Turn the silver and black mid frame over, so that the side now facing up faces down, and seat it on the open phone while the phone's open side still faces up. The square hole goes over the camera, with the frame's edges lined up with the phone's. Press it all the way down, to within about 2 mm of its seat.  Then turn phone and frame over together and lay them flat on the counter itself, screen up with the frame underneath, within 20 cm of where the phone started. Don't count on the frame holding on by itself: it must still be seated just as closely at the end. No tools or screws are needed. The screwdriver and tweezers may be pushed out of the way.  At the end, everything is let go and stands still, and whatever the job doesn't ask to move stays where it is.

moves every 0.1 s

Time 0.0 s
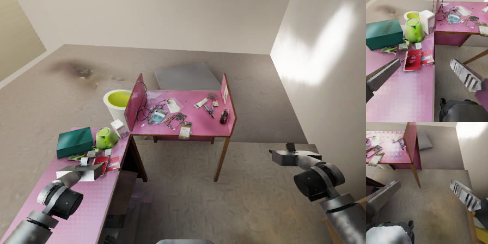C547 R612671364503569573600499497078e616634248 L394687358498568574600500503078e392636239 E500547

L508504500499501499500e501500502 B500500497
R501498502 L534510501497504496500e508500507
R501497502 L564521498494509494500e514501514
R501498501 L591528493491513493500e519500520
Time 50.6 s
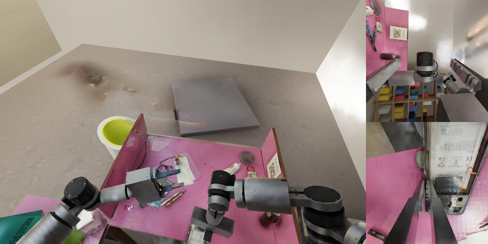C547 R526710292500600498406500534008e584611286 L499638316597489519487401507078e396637246 E500547

R500500500501499500507
R500496500
R500492500
R498493502
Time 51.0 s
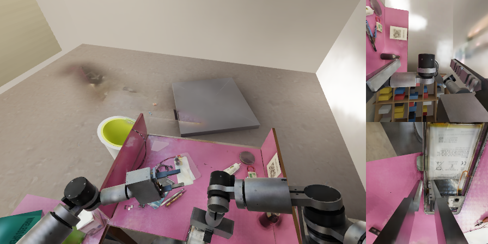C547 R525708291499600498406500533010e584611287 L499638316597489519487401507078e396637246 E500547

R495494503
R482486509502500500500
R471479515503499499500
R481487508
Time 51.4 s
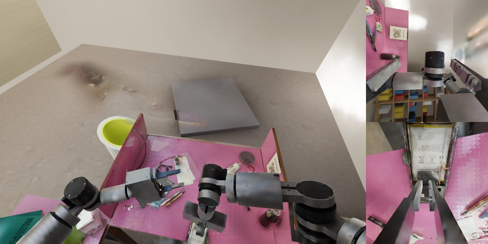C547 R517702295500600500406500533010e578607287 L499638316597489519487401507078e396637246 E500547

R494496500
hold
hold
hold
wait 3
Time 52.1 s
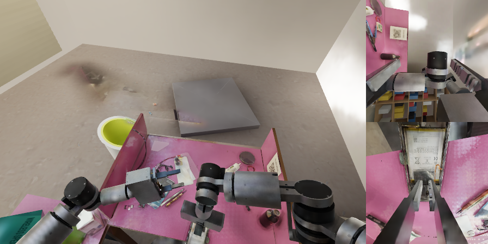C547 R510700292500600501405500532010e569605284 L492636312597489520487401506078e389636242 E500547

R500504500500501500540
R501508500500501500540
R501508500500501501535
R501507500500501501515
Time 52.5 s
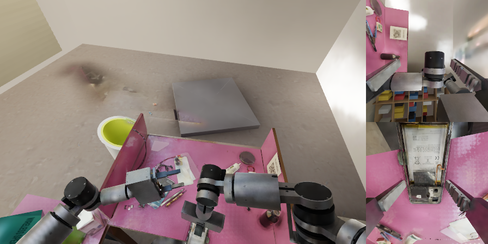C547 R510702292499600501406499533064e570606283 L492636312597489520487401506078e389636242 E500547

R501507500
R501506500
R501505500
R501505500
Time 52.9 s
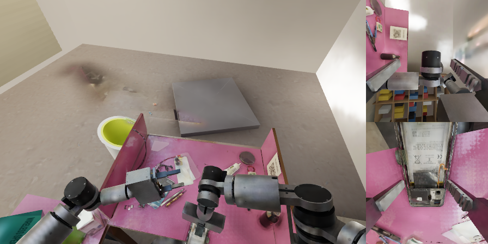C547 R511705292499600501406499534066e570607283 L492636312597489520487401506078e389636242 E500547

R500504500
R500504500
R500504500
R500504500
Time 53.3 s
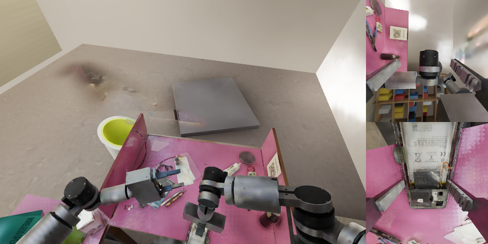C547 R512707293500600501406499534066e570608282 L492636312597489520487401506078e389636242 E500547

R499503500
R499502500e496497501
R500503500
R500503500
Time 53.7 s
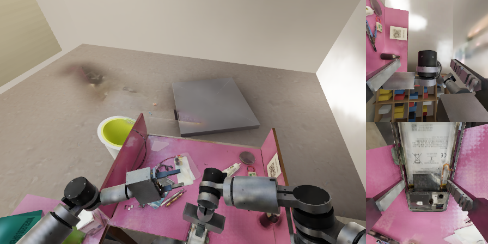C547 R518709296500600500406500535066e576608285 L499638316597489519487401507078e396637246 E500547

R500502500
R500502499
R500502500
R500502500
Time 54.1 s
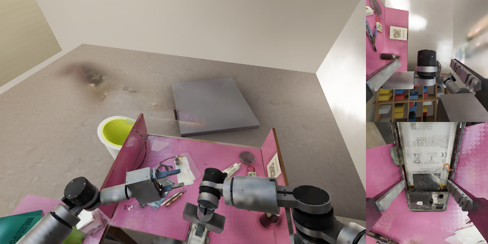C547 R518709296500600501406499535066e576609285 L499638316597489519487401507078e396637246 E500547

R500502500
R499502500
R499502500
R500502500
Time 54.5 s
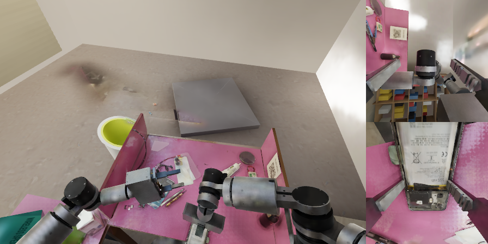C547 R518710296500600501406499535066e575609284 L499638316597489519487401507078e396637246 E500547

R500502500
hold
R500502499
hold
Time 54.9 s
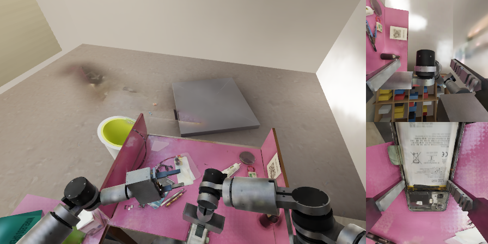C547 R518710296500600501406499535066e575609284 L499638316597489519487401507078e396637246 E500547

R500500500
hold
hold
hold
R500499500500500500512
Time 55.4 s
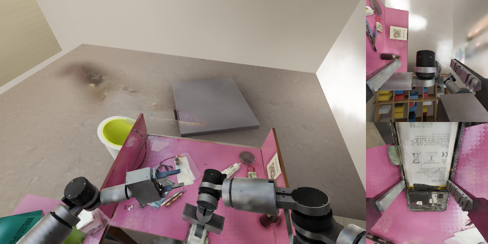C547 R518710296499600501406499534070e576609284 L499638316597489519487401507078e396637246 E500547

R500498500500500500512
R502497503502500505500
R504495504503500510500
R505496504503500508500
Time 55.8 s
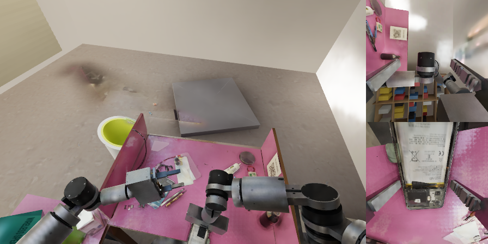C547 R511708292492600503406492533078e576609284 L492636312597489520487401506078e389636242 E500547

R503501503501500503500
R501505502
R500505500
R500504499
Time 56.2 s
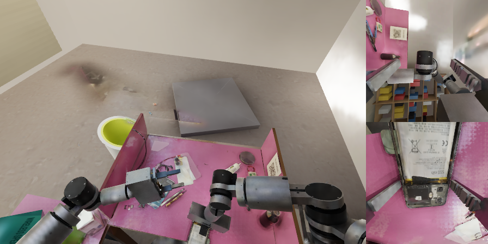C547 R513709294489599504407489534078e578610284 L492636312597489520487401506078e389636242 E500547

R498502500
R497500500
R496500500
R497500501
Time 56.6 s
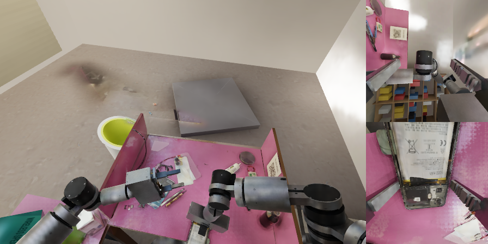C547 R512710295489599504407489534078e577610284 L492636312597489520487401506078e389636242 E500547

R497500501
R497500501
R498499500
R499501500500500499500
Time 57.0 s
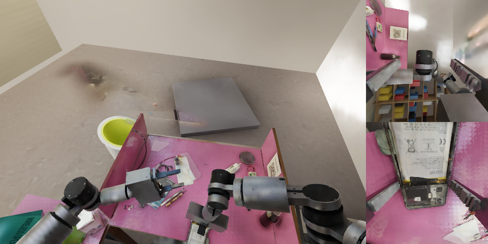C547 R511710295489599504407489534078e576609284 L492636312597489520487401506078e389636242 E500547

R499502500499500497500
R499501499499500497500
R498501499499500497500
R499502500498500496500
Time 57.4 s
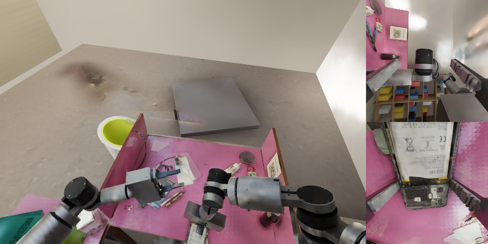C547 R510710295494600503406494534078e571609282 L492636312597489520487401506078e389636242 E500547

R499502500499500497500
R498502499499500497500
R499502499498500496500
R498501498
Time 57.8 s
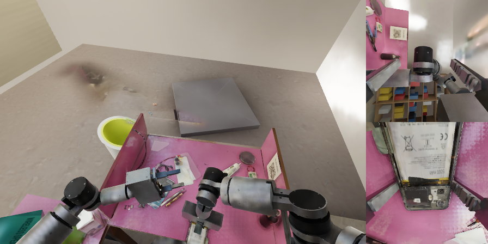C547 R510711295499600501406499534078e566608279 L492636312597489520487401506078e389636242 E500547

R498500499
hold
hold
hold
R499500499500500500460
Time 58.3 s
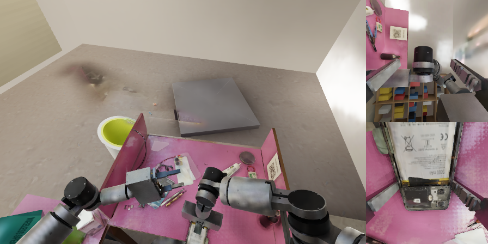C547 R510711295500600500406500534077e565608279 L492636312597489520487401506078e389636242 E500547

R500500499500500500460
R500500500500500500460
R500501501500500499460
R500501500500500500460
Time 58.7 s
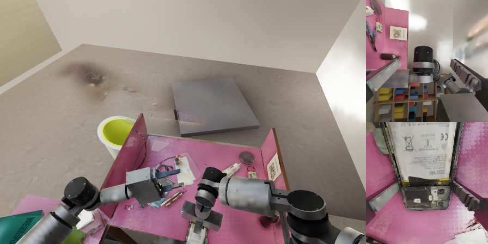C547 R510711295500600500406500534076e564608279 L492636312597489520487401506078e389636242 E500547

hold
hold
hold
hold
R500493500
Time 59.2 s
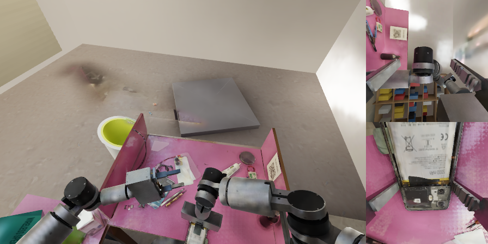C547 R510711295500600500406500534076e564608279 L492636312597489520487401506078e389636242 E500547

R500486500
R498479505501500508490
R497473509503500516490
R499471511504500518490
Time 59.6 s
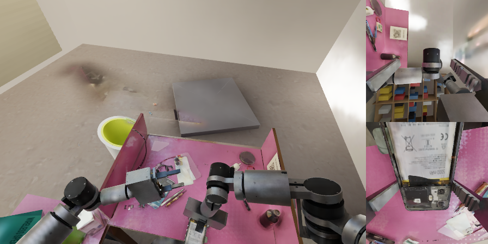C547 R508701296484599502407485534076e580607287 L492636312597489520487401506078e389636242 E500547

R500472511503500518490
R499472511504500518490
R499472512504501518490
R499471512504501518490
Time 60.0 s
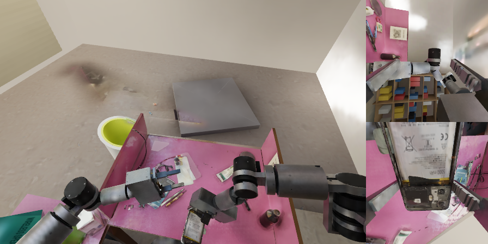C547 R507687301457590508416457532076e600607290 L492636312597489520487401506078e389636242 E500547

R499471511505501518490
R499472511505501517490
R498471511505501517490
R497470510506501518490
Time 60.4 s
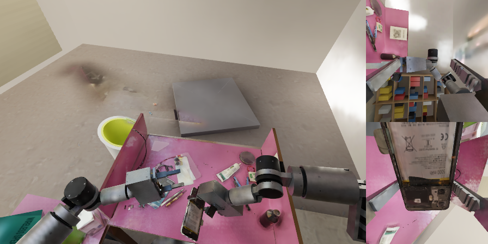C547 R505674305435574515431434529076e616609286 L492636312597489520487401506078e389636242 E500547

R498470510507501517490
R499471510507502517490
R497470510507502517490
R498470509507503517490
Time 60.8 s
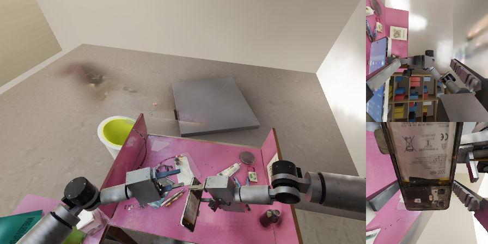C547 R503661309418552524452415521076e626610280 L492636312597489520487401506078e389636242 E500547

R498470509507503517490
R498470509507503516490
R498470509507504516490
R498471508507504517490
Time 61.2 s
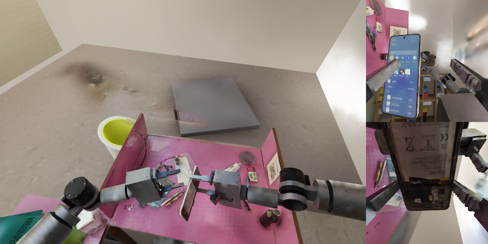C547 R502648313410530531473405514076e630612275 L492636312597489520487401506078e389636242 E500547

R498470508507504517490
R498471508507505517490
R497471508507505517490
R498484504504502509490
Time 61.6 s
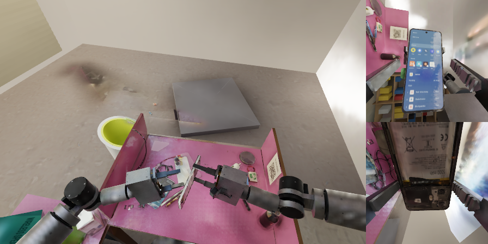C547 R502636317409502540500400504076e629616270 L492636312597489520487401506078e389636242 E500547

R500497500
hold
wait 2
L504501499500499500500
L508501498501499499500
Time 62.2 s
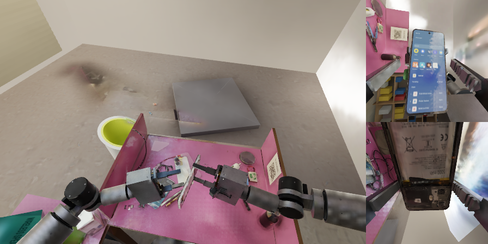C547 R501635317408501540501400504076e628617270 L493637312597489521487401506078e390636241 E500547

L508501498502499499500
L506501498
L506501498
L506500498e496500504
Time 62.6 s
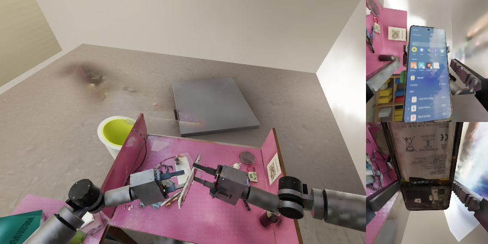C547 R501635317408501540501400504076e628617270 L496636311597487521486401504078e392637241 E500547

L505501498e494500504
L504501497
L502496499
L500492500
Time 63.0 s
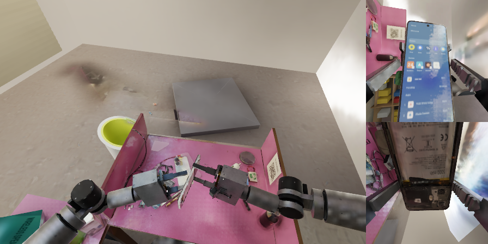C547 R501635317408500540501400504076e628617270 L498635311597487522486401504078e391637242 E500547

L500493500
L501497499501500502500
L502500499501500504500
L502501499502500505500e487499508
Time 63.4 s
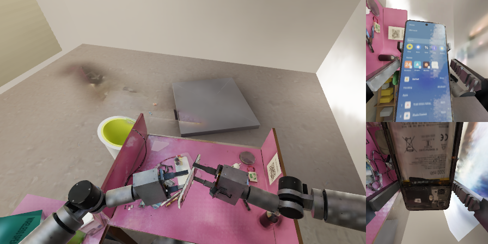C547 R501634317408500540502400504076e628617270 L498634310597490522489401504078e389637242 E500547

L501500500502500504500e489499508
L501501500502500504500
L502502499503500505500
L502501499503500505500
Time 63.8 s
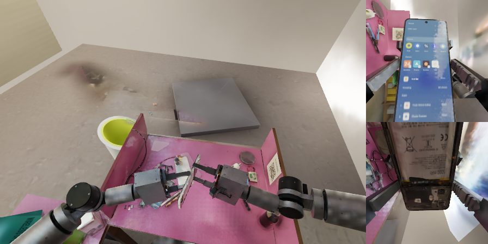C547 R501634317408500540502400504076e628617270 L499634310598497521497400500078e385636245 E500547

L501501500502500504500
hold
hold
hold
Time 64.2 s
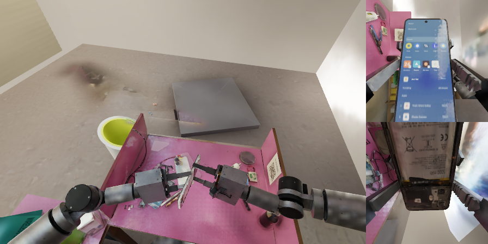C547 R501635317408500540501400504076e628617270 L499634310598499521499400499078e384636246 E500547

hold
L500500500500500500460
L500501500500500500460
L500500500500500500460
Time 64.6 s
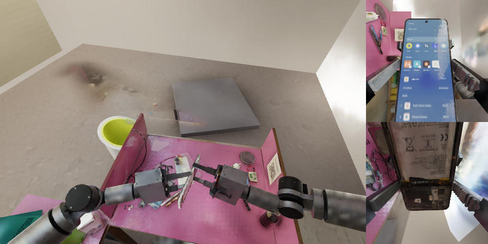C547 R501634317408500540502400504076e628617270 L499634310598499521499400499076e384636246 E500547

L500500500500500500460
L500501500500500500460
hold
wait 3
R501500500500500500514
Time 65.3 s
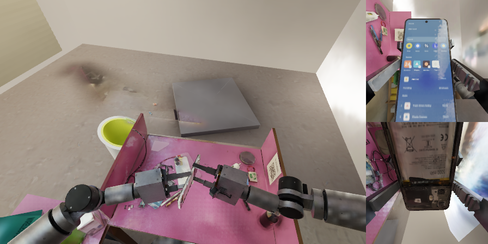C547 R501634317408500540502400504076e628617270 L499634310598499521499400499076e384636246 E500547

R502500499
R506501497
R511501495
R520492491
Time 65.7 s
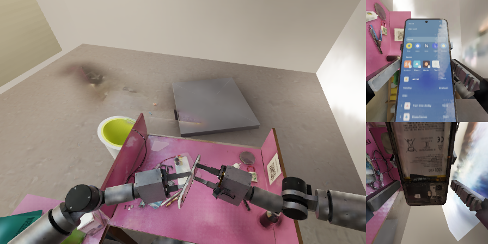C547 R505633315408500540502400503079e632615268 L499634310598499521499400499076e384636246 E500547

R528483488
R530478487
R531477488
R518487494
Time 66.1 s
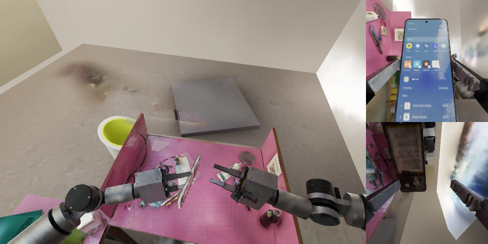C547 R517624310408499540502400503078e644610263 L499634310598499521499400499076e384636246 E500547

R505498499
hold
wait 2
L501503499500500501490e500501500
L503509497502501504490e499500502
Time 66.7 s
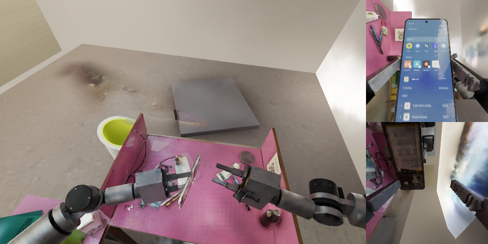C547 R518624310409500540502400503078e645609262 L500635309598501521501400498076e384636247 E500547

L505518496504502508490e499499506
L505525496505503512490e498499509
L504529496507504514490e498498511
L502532498510504515490e498498512
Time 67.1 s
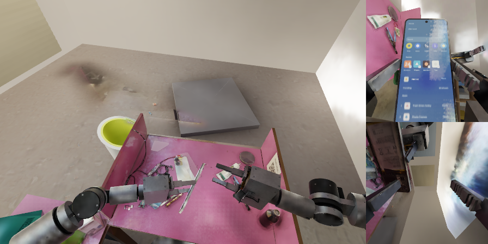C547 R518624310409500540502400503078e645609262 L502646308597516517518402489076e383635250 E500547

L501532500510503516490e498497513
L499530503511503516490e498497513
L497527505512503514490e498497512
L496523506510502513490e498497511
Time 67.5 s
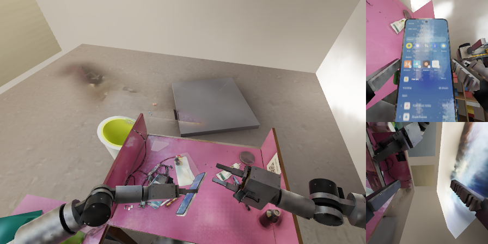C547 R518624310409500540502400503078e645609262 L501659309592536517539412473076e382633256 E500547

L496517506509501511490e498497509
L496512505508501508490e498498506
L498507503505501504490e499499504
L499502502e500500502
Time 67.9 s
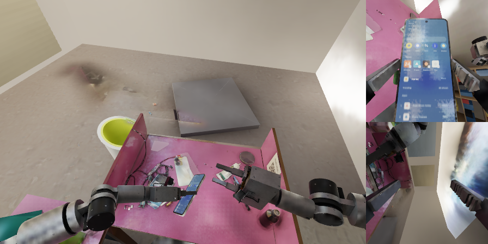C547 R518624310409500540502400503078e645609262 L500663310588543519547419464076e382632258 E500547

hold
hold
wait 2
L501504500500500501490e502501499
L501514500502500504490e506502498
